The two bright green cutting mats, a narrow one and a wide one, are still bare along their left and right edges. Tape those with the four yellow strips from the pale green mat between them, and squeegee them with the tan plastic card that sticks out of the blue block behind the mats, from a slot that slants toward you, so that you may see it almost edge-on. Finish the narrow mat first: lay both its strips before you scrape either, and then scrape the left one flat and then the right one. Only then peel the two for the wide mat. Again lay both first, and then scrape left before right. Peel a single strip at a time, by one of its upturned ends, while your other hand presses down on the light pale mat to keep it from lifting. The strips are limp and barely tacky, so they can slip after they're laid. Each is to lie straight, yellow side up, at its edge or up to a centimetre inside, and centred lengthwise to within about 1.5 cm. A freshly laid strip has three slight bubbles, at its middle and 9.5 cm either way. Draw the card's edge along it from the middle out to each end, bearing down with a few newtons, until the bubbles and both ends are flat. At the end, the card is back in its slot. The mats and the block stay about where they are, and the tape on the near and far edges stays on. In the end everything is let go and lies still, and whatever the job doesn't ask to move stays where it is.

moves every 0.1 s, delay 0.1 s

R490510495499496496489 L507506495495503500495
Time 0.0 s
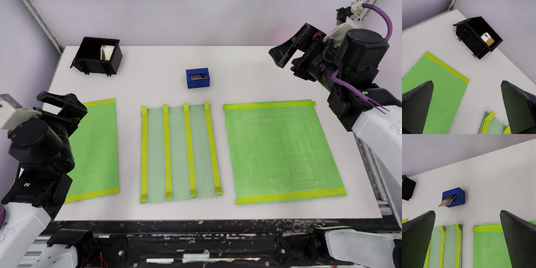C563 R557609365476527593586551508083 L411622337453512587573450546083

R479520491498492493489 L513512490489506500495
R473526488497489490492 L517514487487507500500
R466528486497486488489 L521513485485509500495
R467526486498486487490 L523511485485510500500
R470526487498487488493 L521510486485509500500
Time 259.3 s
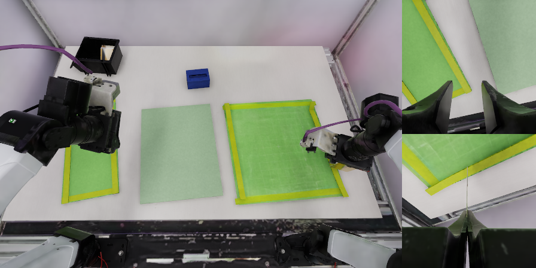C563 R605655305507599512535487593001 L443638317512586550597501474035

R498497541509500500500
R498496537509499500500
R497497536508499500500
R498498532507499501500
R497496530507499501500
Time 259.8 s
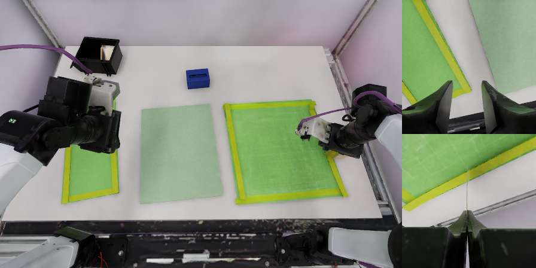C563 R605658315506599516535483592001 L443638317512586550597501474035

R498494527507499501500
R497494525507499500500
R497494524506499500500
R496494524506498500500
R497494524505498500500
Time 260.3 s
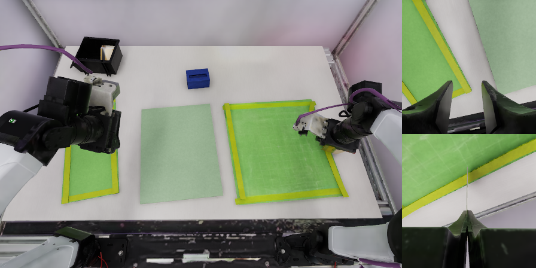C563 R605660319506598518535481592001 L443638317512586550597501474035

R498493521505499500500
R498492518505499500500
R498491515505499501500
R497491514505499501500
R497491513504499501500
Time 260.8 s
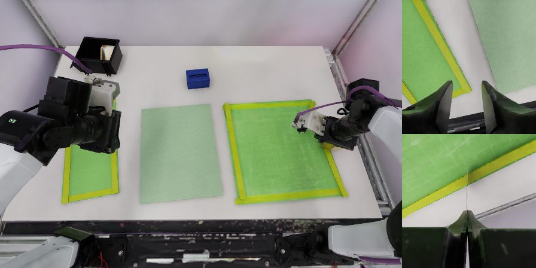C563 R605660322506598519535480592001 L443638317512586550597501474035

R497491513504499500500
R497492512504499500500
R497496507
R499499502
R500500500
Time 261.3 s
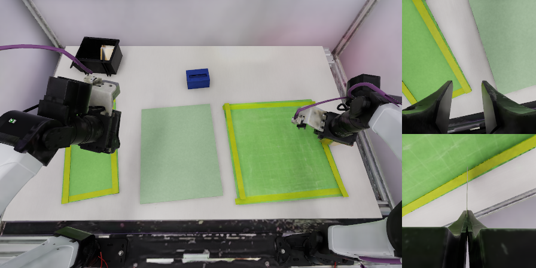C563 R604658325506597522534477591001 L443638317512586550597501474035

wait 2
R501503501
R501506501
R501509501
R501512500
R499512510
R497512519
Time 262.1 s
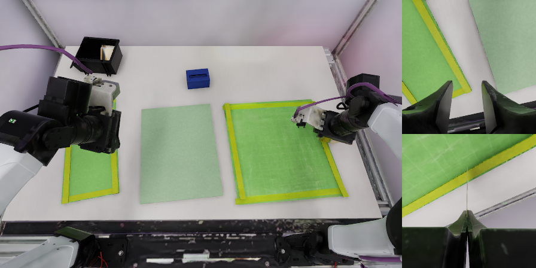C563 R604659327506597524534475591001 L443638317512586550597501474035

R496511529
R495505536
R496505535
R495506533
R495506532
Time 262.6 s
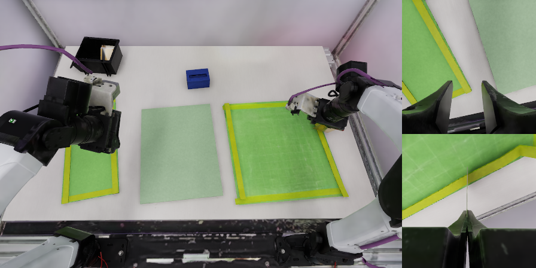C563 R604661340506597524534475591001 L443638317512586550597501474035

R494507531497501501500
R494507529496500501500
R494508528496500501500
R494508524496500501500
R494509520495500501500
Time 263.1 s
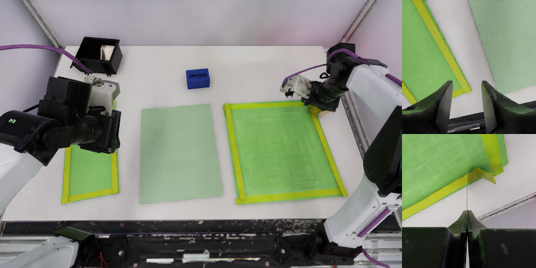C563 R603661356506596526534473590000 L443638317512586550597501474035

R494509514495500501500
R494509512496500501500
R495508510497500501500
R495509509496500501500
R494509510496500501500
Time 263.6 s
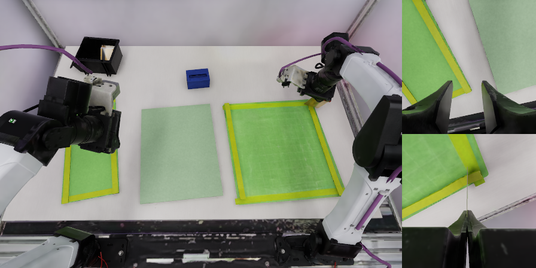C563 R602661364506597525534474590000 L443638317512586550597501474035

R494510510496499501500
R494511509496499501500
R494511508496499501500
R495499502495500501500
R496486497495500501500
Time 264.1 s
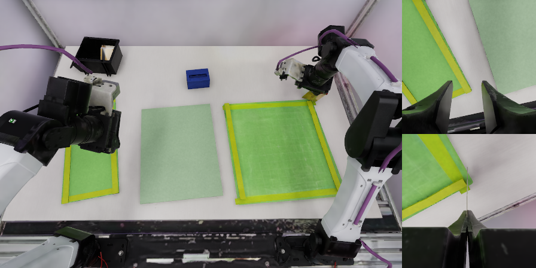C563 R601661371506596526534473590001 L443638317512586550597501474035

R497473493495500501500
R499466491496500500500
R499477490495500500500
R498495487494500500500
R498508486492500500500
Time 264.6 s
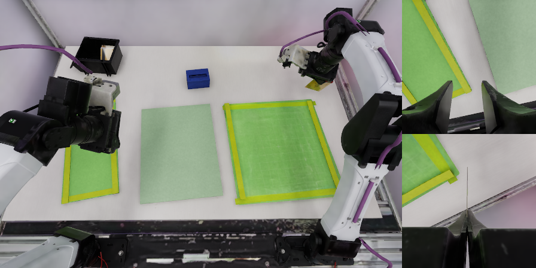C563 R600649374506596528534471590001 L443638317512586550597501474035

R499512488493500500500
R500500500500500500500
R500500500500500500500
hold
hold
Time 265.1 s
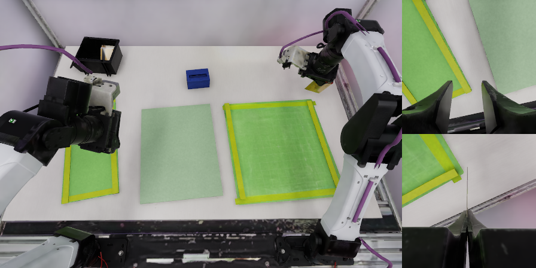C563 R600650372506596526534474590001 L443638317512586550597501474035

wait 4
R501500485499507501500
R502501470497515502500
R502501468497515502500
R504493461498518502500
R506486459500521502500
R507487464500518502500
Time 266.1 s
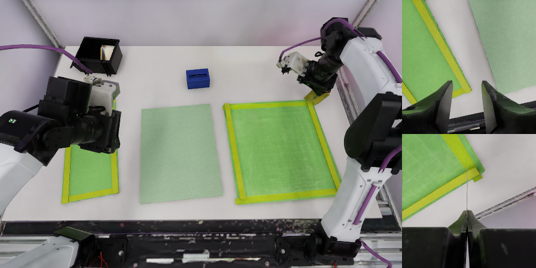C563 R599654364505598520547480586001 L443638317512586550597501474035

R507489461499520502500
R510493457498523502500
R509498460497519502500
R510496457497521502500
R509494456497522501500
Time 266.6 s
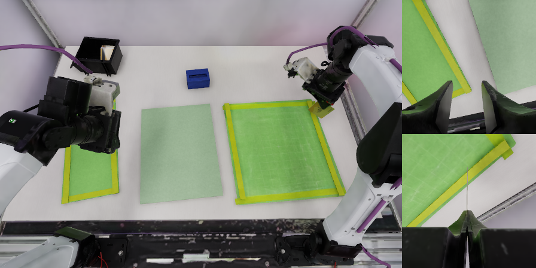C563 R599653351505599516565485575001 L443638317512586550597501474035

R508496460497519501500
R508496456497521501500
R508496453496523502500
R507498458496519501500
R507497455496521502500
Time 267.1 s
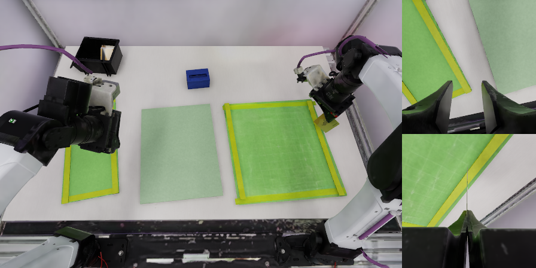C563 R600652338505599511581489558001 L443638317512586550597501474035

R506498451495522502500
R505500455495518502500
R505499452494520503500
R504499450494521503500
R502501455494518503500
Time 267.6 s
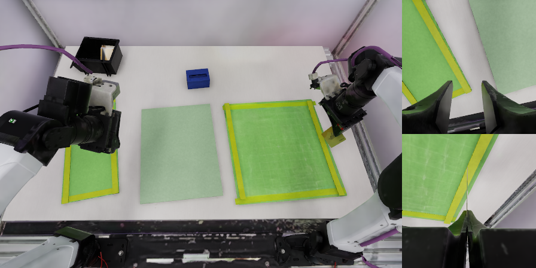C563 R602652326505600508592493539001 L443638317512586550597501474035

R502500454494518503500
R500500458494517503500
R500501457494517504500
R500501462494514503500
R499505468495511503500
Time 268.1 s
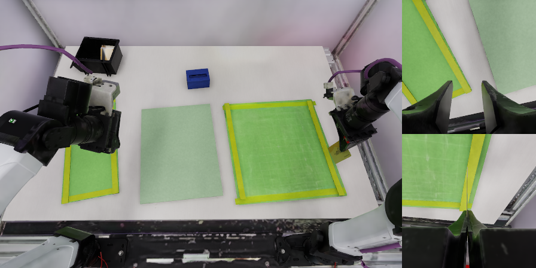C563 R603652314503600503598497519001 L443638317512586550597501474035

R498509474495508502500
R498512476495506502500
R499511480497506502500
R500509483498505501500
R501508484499505501500
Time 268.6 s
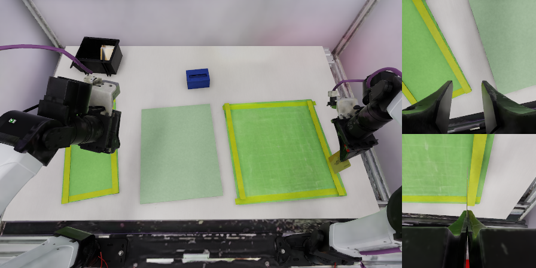C563 R603655308500600499599500511001 L443638317512586550597501474035

R501508484499504501500
R501508484498504501500
R500506486498503500500
R500503488499503500500
R500502489
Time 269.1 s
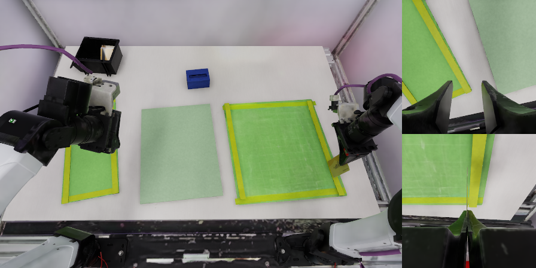C563 R603657307500600499600500508001 L443638317512586550597501474035

R500501489
R500501489
R500502488
R500501489
R500500493
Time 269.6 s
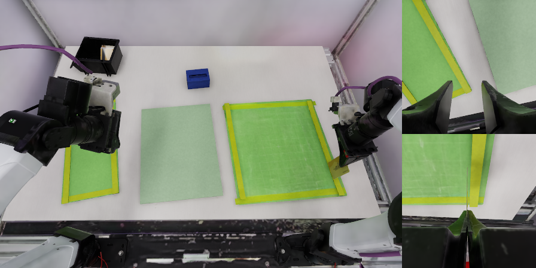C563 R603658305500600499600500507001 L443638317512586550597501474035

R500500497
R499500498
R499501498
R499501498
R499501498
hold
R500503499
R500505499
R500506500
R501507501
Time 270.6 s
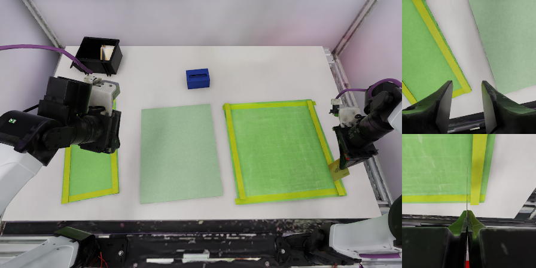C563 R603658303499600498600501506001 L443638317512586550597501474035

R501507503
R502508504
R502508504
R502509505
R502509505
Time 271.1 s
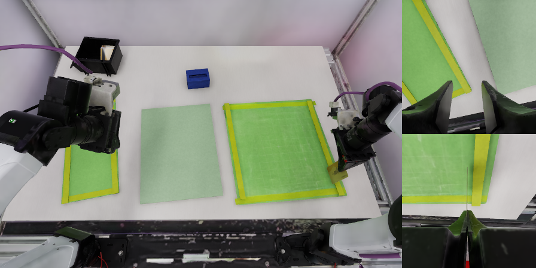C563 R602660303499600498600501506001 L443638317512586550597501474035

R502509505
R502509505
R500500500500500500500
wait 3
R501500501
R501499501
R503499501
R505499501
R507499501
R508499502
R510499502
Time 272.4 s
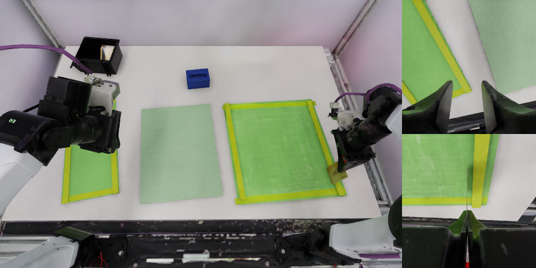C563 R602661302498600498600502505000 L443638317512586550597501474035

R511499502
R511499503
R510499503499497498500
R509499503499497497500
R509500503499497497500
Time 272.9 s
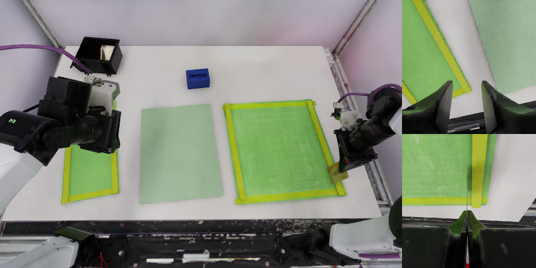C563 R603661302497600499600503503000 L443638317512586550597501474035

R508499504499497498500
R507500504500497498500
R506499504
R505499503
R504499503
